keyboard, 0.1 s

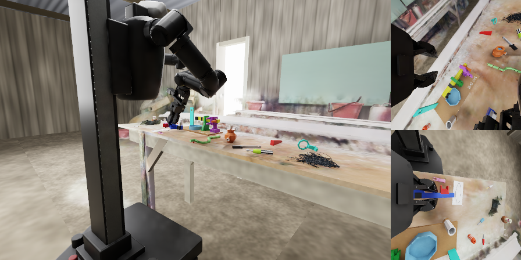R -160 203 1299, -35 87 36, 72 1 69, 18. L 110 11 1364, 47 88 5, -85 43 31, 45. Camera 258, 0 18 98, 100 0 0

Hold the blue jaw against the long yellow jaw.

R> x14 L> a2 f2 s4 k2 q1
